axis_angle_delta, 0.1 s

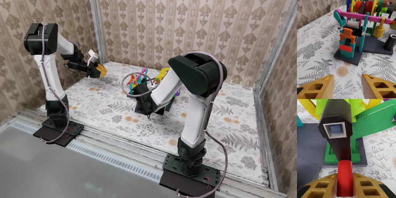R 261 -85 72, 87 2 -50, 2 -100 -1, 15. L 331 271 147, 40 -86 -32, -91 -42 2, 34. Camera -405 -304 598, 76 31 -58, 38 -92 0

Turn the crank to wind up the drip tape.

right position: 0.0 0.0 0.0; rotation: -0.95 0.23 -0.19 0.1; gripper: 1.1
left position: 0.0 0.0 0.0; rotation: -0.88 -0.46 -0.11 0.1; gripper: 3.5
